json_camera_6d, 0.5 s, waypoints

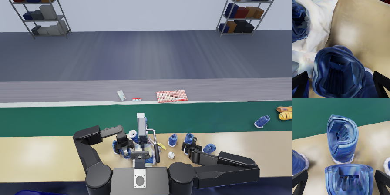R 361 387 1106, 16 -10 98, 97 18 -14, 99. L -165 424 1081, 8 81 58, -94 26 -22, 99. Camera 1227, 0 -64 -77
{"right": {"position": [0.361, 0.387, 1.106], "rotation": [0.159, -0.979, -0.130, 0.974, 0.176, -0.140], "gripper": 0.099}, "left": {"position": [-0.165, 0.424, 1.081], "rotation": [0.328, 0.532, -0.781, -0.941, 0.257, -0.220], "gripper": 0.099}}

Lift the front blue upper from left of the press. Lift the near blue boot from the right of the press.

{"right": {"position": [0.365, 0.397, 1.109], "rotation": [0.160, -0.981, -0.108, 0.972, 0.175, -0.155], "gripper": 0.099}, "left": {"position": [-0.164, 0.424, 1.080], "rotation": [0.325, 0.530, -0.783, -0.942, 0.256, -0.218], "gripper": 0.099}}
